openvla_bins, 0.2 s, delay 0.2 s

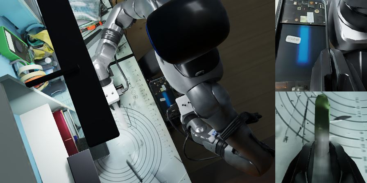R -78 53 877, 31 79 53, -90 42 -10, 18. L 146 32 892, -28 -58 77, 92 -39 4, 2. Camera 879, 0 -21 -98

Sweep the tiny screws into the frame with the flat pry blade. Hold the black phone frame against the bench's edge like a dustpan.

128 129 128 128 128 128 0 128 128 128 132 135 126 0
